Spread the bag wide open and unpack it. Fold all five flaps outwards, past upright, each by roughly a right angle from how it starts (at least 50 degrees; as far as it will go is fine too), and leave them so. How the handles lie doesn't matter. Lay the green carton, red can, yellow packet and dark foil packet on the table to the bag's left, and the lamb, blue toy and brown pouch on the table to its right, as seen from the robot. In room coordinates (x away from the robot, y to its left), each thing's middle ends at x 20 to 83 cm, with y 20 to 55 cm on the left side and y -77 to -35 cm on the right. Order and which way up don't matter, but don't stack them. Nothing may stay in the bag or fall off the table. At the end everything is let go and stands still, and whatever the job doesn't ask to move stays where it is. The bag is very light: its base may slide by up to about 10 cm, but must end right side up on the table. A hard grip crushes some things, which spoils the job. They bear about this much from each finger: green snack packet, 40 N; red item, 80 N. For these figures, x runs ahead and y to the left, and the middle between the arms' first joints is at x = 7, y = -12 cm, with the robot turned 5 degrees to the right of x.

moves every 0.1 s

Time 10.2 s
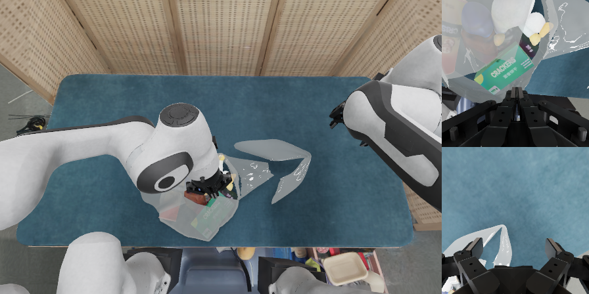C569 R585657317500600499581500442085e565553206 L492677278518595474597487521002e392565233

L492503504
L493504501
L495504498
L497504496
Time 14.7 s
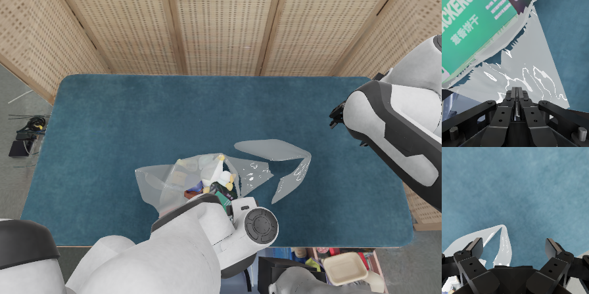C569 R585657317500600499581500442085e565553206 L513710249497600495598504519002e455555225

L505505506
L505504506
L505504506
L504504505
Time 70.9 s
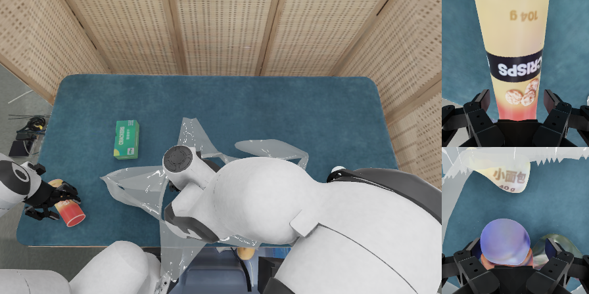C569 R473716289502600498599498513085e528566242 L367715269525593473577498564072e406561242

R492511505501500502460
R492509505501500502460
R492509505501500502460
R492508505501500501460
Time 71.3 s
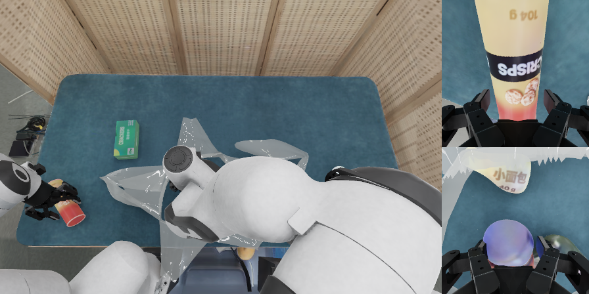C569 R472717289501600498599499513057e528566242 L367715269525593473577498564072e406561242

R492508505501500501460
R493508504501500501460
R495508503501500501460
R496508502500500501460
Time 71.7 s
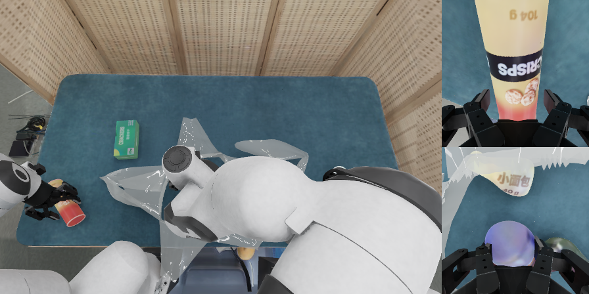C569 R471716290501600499599499513048e527566242 L367715269525593473577498564072e406561242

R497508502500500501460
R497508501
R497508501
R497508501
R498508501
R498508501
R498508501
R498508501
R498508501
R498507501
R498507501
R498507501
R498507501
R498483501 L500476500
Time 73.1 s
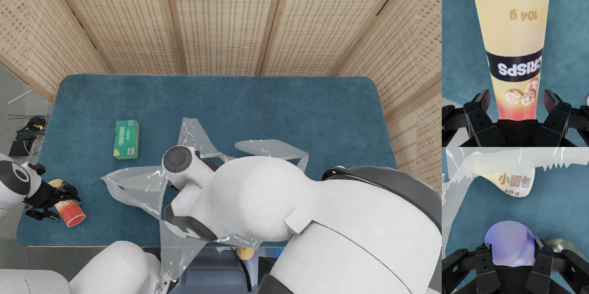C569 R471717290500600499599500513048e528566242 L367714269525593473577498564072e407560241

R498458501 L500451500
R498435500 L503429504
R501414498 L506416509
R503427496 L506436509502500501477
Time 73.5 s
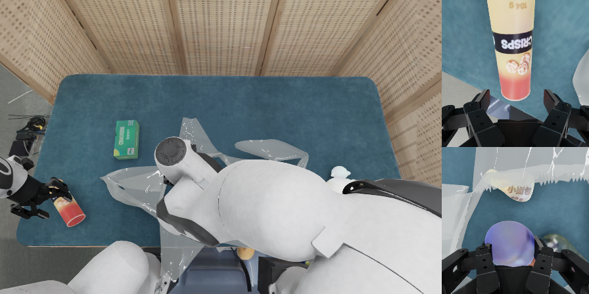C569 R469704292500600500599500512048e532562237 L368697270525593472577498564070e417556233

R508434495 L510454511502503501477
R512444494 L513471512502507499481
R514448493 L518480513501509498491
R513458493 L516487511501509498500
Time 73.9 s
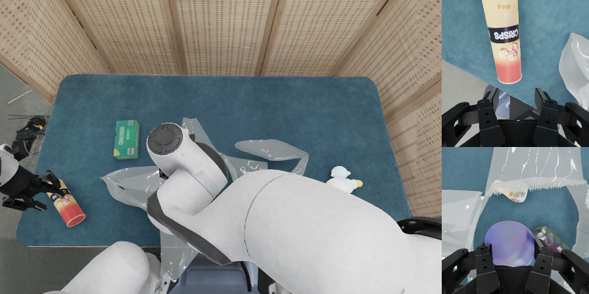C569 R470688293500600501599499512048e540557227 L371686273523593472580498560049e425553227

R520460499498500500490 L515489512502512497500
R527463505498502500490 L515490512503515497500
R534463510497504500490 L516490513504518496500
R540471515497505501490 L519492516504520496500
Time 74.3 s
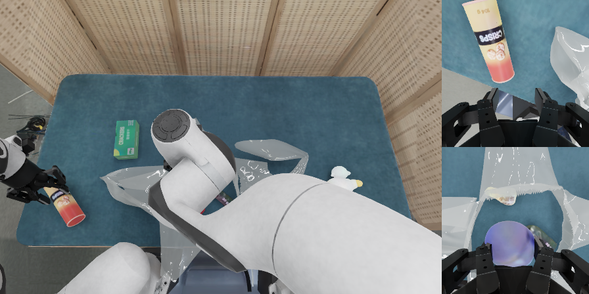C569 R476679297501600502600499508048e545555223 L375684277521593471587496549050e428553225

R544478518497506501490 L522493517504521496500
R545486518497506501490 L523494518504521496500
R545491517497506501490 L524496519504520496500
R545494516497505501490 L525497519504520496500
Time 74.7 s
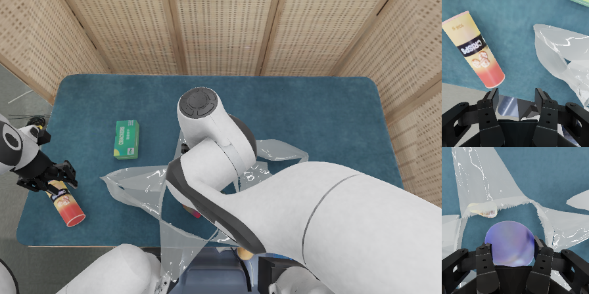C569 R488676306501600501600499499048e548554222 L381682282517594470595493532050e431553224

R544494514497505501490 L525499519504520496500
R544494514497505501490 L526500519504521496500
R544494515498505502490 L526500519504521496500
R544494515498505502490 L525501519504521496500
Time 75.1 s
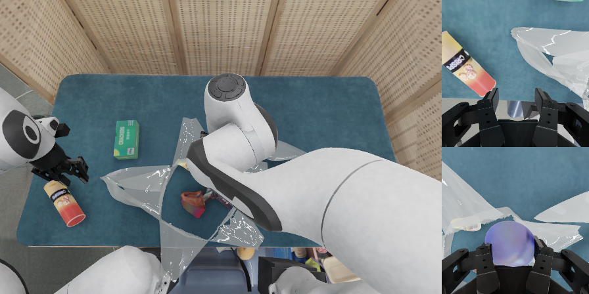C569 R501676314502600501600499491048e550554223 L389682287514594469599490513050e433553224

R543494516498505502490 L525501519504521496500
R542494517498505502490 L526501518505521496500
R540494518498505502490 L526501518505520496500
R539494520498505502490 L527502517506520496500
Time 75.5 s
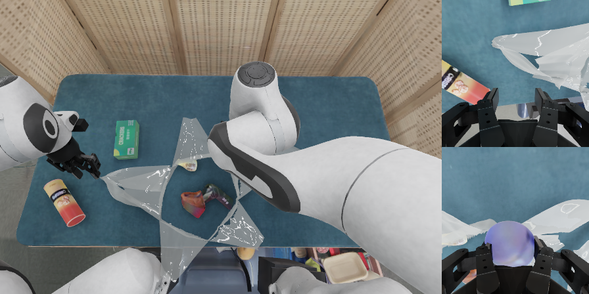C569 R514676321501600501599499483047e552554224 L397681292511594468599487494050e434552224

R539495522498505501490 L528502516506521497500
R538496523498505501490 L529502516506521497500
R538497524497504501490 L533502515506521497500
R539498524497504501490 L536502515506521496500
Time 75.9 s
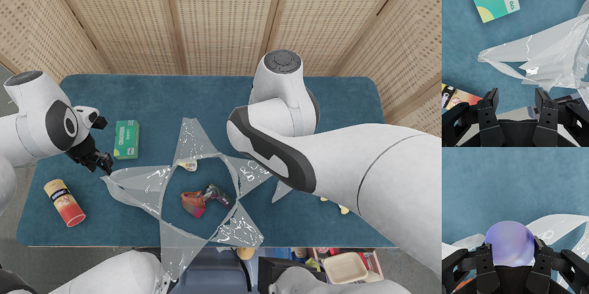C569 R526675328501600502597499476047e554555227 L406681296507595469596485475050e436552223

R539498525497504501490 L537502514506521496500
R539498525497505501490 L539502512505521496500
R538498525497505502490 L540502510505521497500
R537498525497505502490 L540502509506521497500
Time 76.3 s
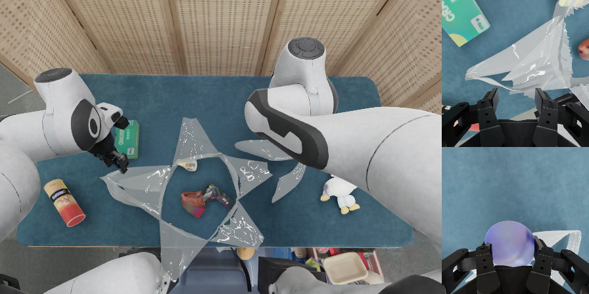C569 R539675336502600502595499468047e554556232 L418682299504596471589483457050e439552221

R536500525497505502490 L541501507506521496500
R536501525497505503490 L541501506506521496500
R534502525497506503490 L541501505506520496500
R533509525497506503490 L542501505506521496500
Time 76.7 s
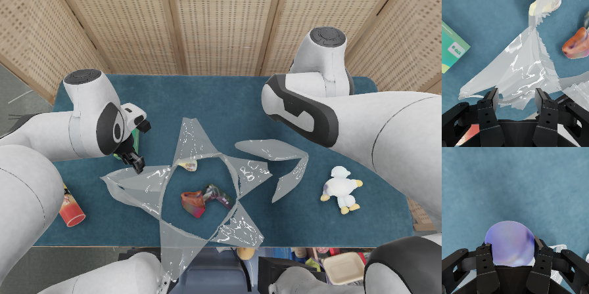C569 R552676344503600502592498461047e555558238 L430682300501596473578483440050e441553218

R532515525497507503490 L542501504505521496500
R530519524497507504490 L542501505505521496500
R524528521498504504490 L542501504505521496500
R520535519498502504490 L543502504506521496500
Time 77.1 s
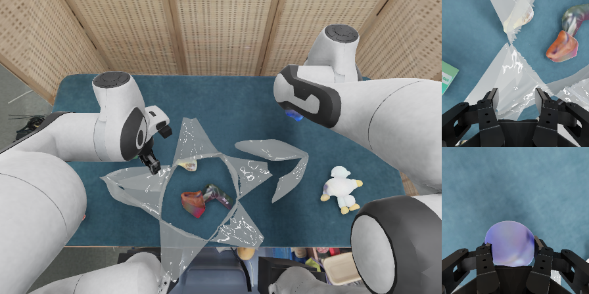C569 R562683350503600500588497453047e555562246 L443681300498597476565483426050e442553216

R516539518499500503490 L542502504505521496500
R509544514500499503490 L542502502505521496500
R504546512500498503490 L542501501505521496500
R501546509500498504490 L542501500505521495500
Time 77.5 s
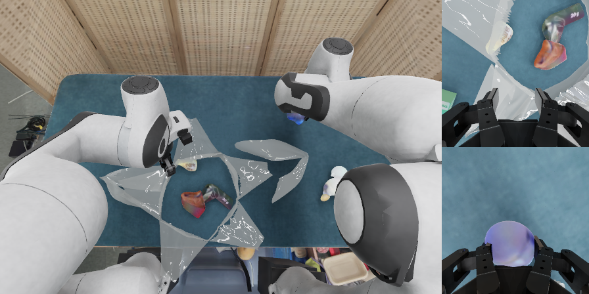C569 R566694353503600499588497452047e555567254 L453682299496598479552484416050e443553214

R498546507500498504490 L539501500505521495500
R497546506500498504490 L535501499505521495500
R496546506501498504490 L531501499505521496500
R496536506501498504490 L533501497505524495500
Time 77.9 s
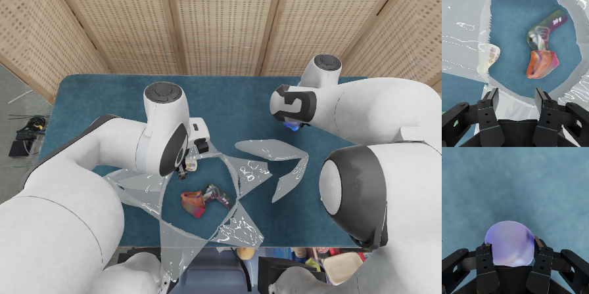C569 R567711353503600498588496453047e555573263 L465682298495598483532485406050e443553212

R496527506501498504490 L537501496506526495500
R496514506501499504490 L541501493506528494500
R496506507501499504490 L542500492506530494500
R496500506501499504490 L542500490506530495500
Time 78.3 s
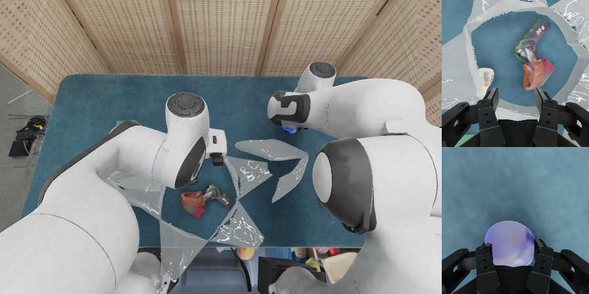C569 R567717353503600498588496453047e554577267 L475682296495599487510488401050e443553210

R496500505501499504490 L542500490506530495500
R496501504501499504490 L541501489506530494500
R496501503501498504490 L540502489505531494500
R496501503501498504490 L537506490505531494500
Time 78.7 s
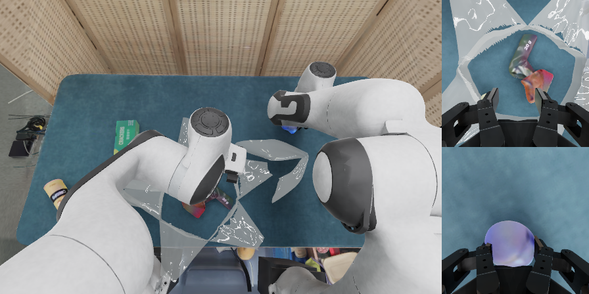C569 R567717354503600498588497453047e555577267 L488682291496600494477493403050e443553208

R496501503501499504490 L534509492505531494500
R496501503501499504490 L530518494504524495500
R496501503500499503490 L526525495503518496500
R497501502 L522528496501513497500
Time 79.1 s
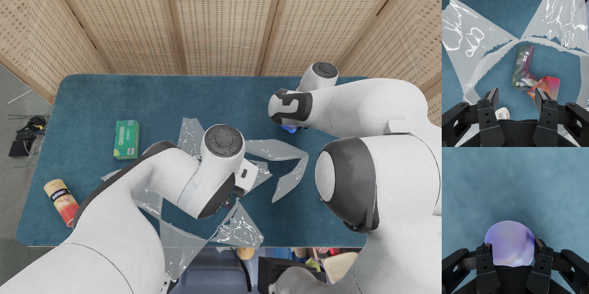C569 R566717354500600499589499454047e555577267 L496685288498600499457498410050e443553209

R498501501 L519527498500510497500
R498500500 L515524501500508498500
L511521503500506498500
L508519504500505499500
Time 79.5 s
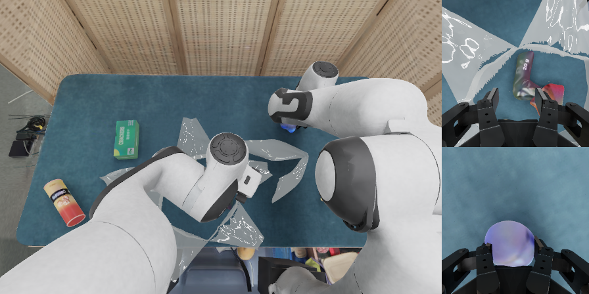C569 R566717355500600499589500454047e556577267 L499691287499600499453498412050e445553215

L506517505501504499500
L506516505501503499500
L505515505
L505515505
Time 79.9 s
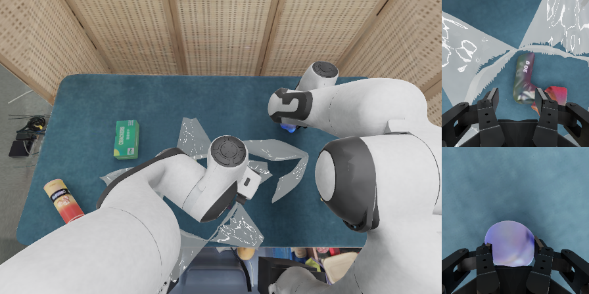C569 R566717355500600499589500454047e556577267 L499694287499600498452498413050e446553219

L505513505
L505510506
L505508506
L505506506
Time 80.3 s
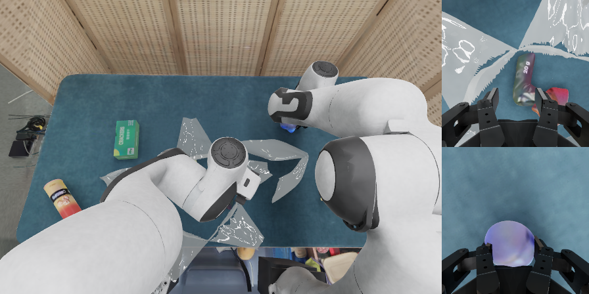C569 R566717355500600499589500454047e556577267 L499696287499600498452498413050e446553222

L505505506
L505504506
L504504504
L504503503
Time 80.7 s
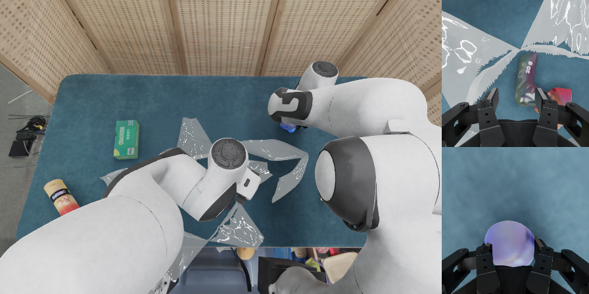C569 R565717355500600499589500454047e556577267 L499697288499600500451499413050e447553223

L503501502
L503500502
L502499502
L501498501
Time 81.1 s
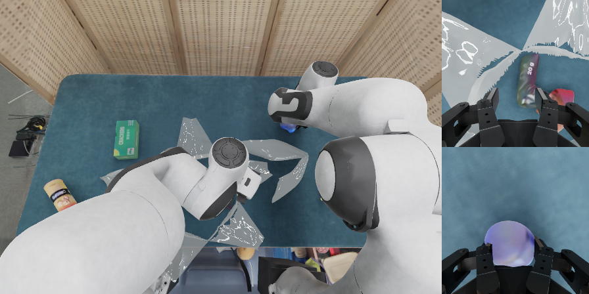C569 R565717355500600499589500454047e556577267 L500697288500600499450499413050e447554224

hold
hold
hold
hold
R500500499500500500538 L494513496500504500500
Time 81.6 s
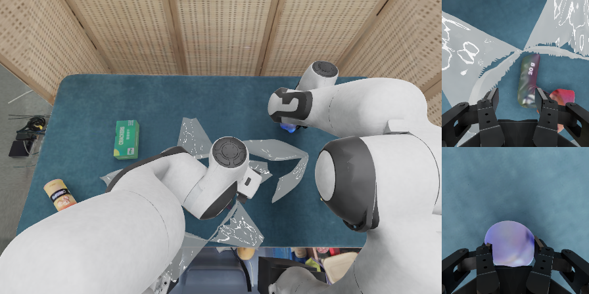C569 R565717355500600499589500454047e556578267 L500697288500600500450500413050e447554225

R500500499500500500538 L490527492499509500500
R501500499500500500538 L486539490499512500500
R501498502501500500530 L487535490499510500500
R501496504502500500521 L490535492499507499500
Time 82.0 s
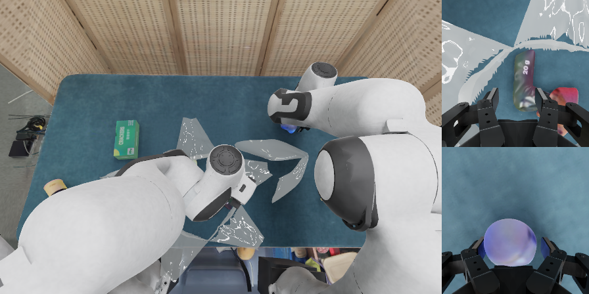C569 R565718353500600497589499454078e555578268 L498705286499600499443499418050e448555232

R501495505502500500512 L494531495499504499500
R501495504 L496529497
R501495504 L497526497
R501496504 L498523497
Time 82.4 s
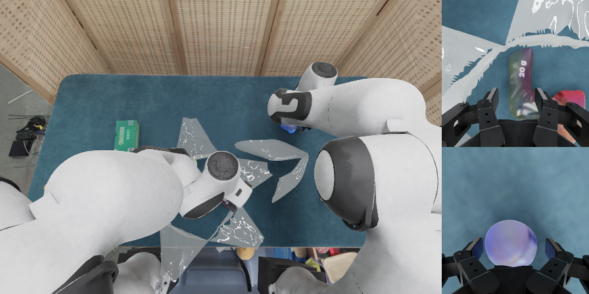C569 R565718354500600498589499454085e555578268 L496713286499600499440499420050e448557242

R501496502 L499519498
R501497501 L501516498
R501498500 L503512499
L503511500
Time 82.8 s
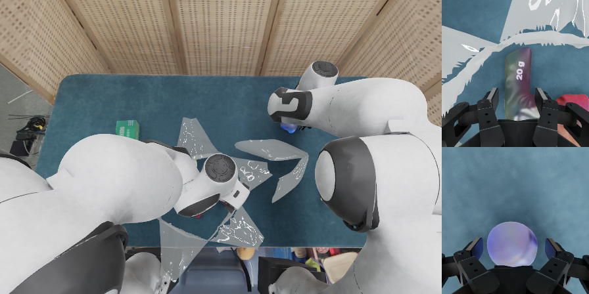C569 R565717355500600499589500454085e555577267 L495717285499600499440498420050e449559248

L503511500
L502511501
L502509501
L502507501
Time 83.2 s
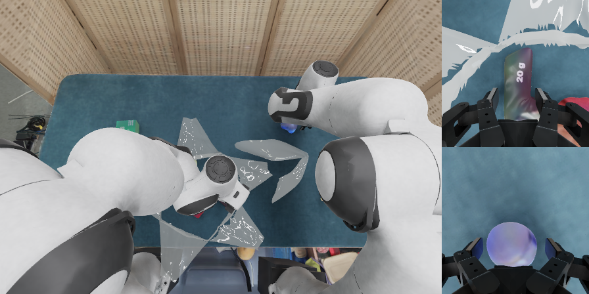C569 R566716355500600499589500454085e556577267 L495719285499600499441498420050e450560250

L503504501
L502503501
L502502501
L502502501
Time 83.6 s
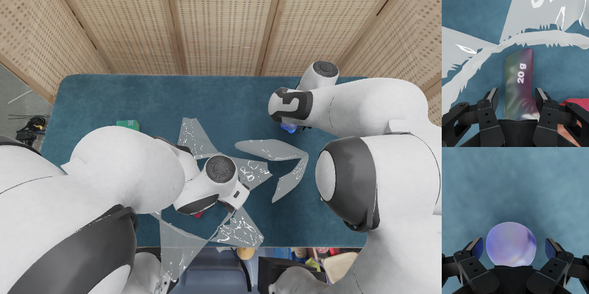C569 R566717355500600499589500454085e556577267 L496720285499600499441498420050e450561251

L501502500
hold
hold
hold
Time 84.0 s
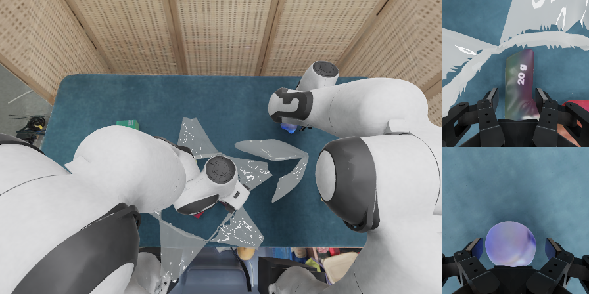C569 R566717354500600499589500454085e556577267 L496720285500600499440499420050e451561252

hold
hold
L500499500500501500460
L500499500500501500460
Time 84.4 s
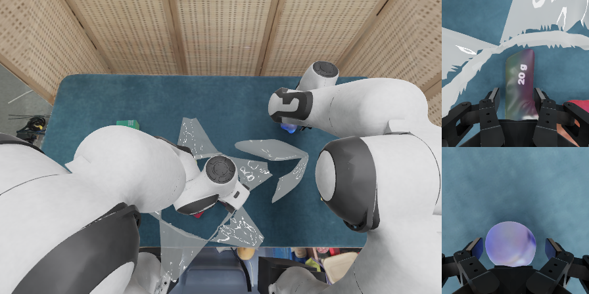C569 R566717354500600499589500454085e556577267 L496720285500600499441499420041e451561252

L500499500500501500460
L500499500500501500464
L500499500500501500474
L500499500500501500484
